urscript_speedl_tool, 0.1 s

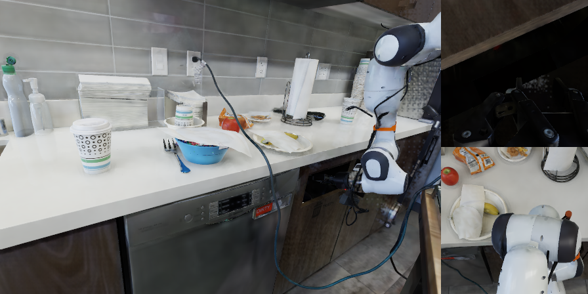R 467 491 930, -62 38 69, -78 -42 -47, 46. Camera 291, 3 36 93, 100 -7 0

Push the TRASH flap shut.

speedl(in_tool([0.009, 0.018, -0.089, 0.09, 0.22, -0.06]), a=5)
rq_move(94)
